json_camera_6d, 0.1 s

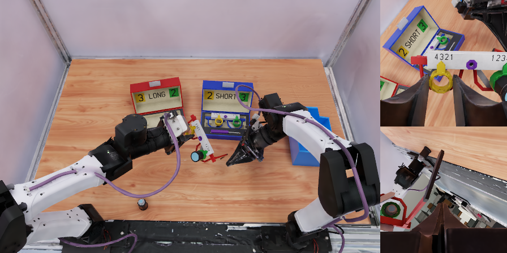R 123 104 879, -70 48 53, 66 72 22, 0. L -5 12 841, 85 -31 42, 43 88 -22, 29. Camera 942, -2 -53 -85
{"right": {"position": [0.123, 0.104, 0.879], "rotation": [0.276, -0.508, 0.816, 0.661, 0.717, 0.222], "gripper": 0.000}, "left": {"position": [-0.005, 0.012, 0.841], "rotation": [0.301, -0.369, -0.879, 0.427, 0.877, -0.221], "gripper": 0.029}}

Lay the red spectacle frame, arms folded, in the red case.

{"right": {"position": [0.106, 0.081, 0.883], "rotation": [0.270, -0.482, 0.833, 0.659, 0.724, 0.206], "gripper": 0.000}, "left": {"position": [-0.005, 0.012, 0.841], "rotation": [0.300, -0.371, -0.879, 0.428, 0.876, -0.224], "gripper": 0.018}}
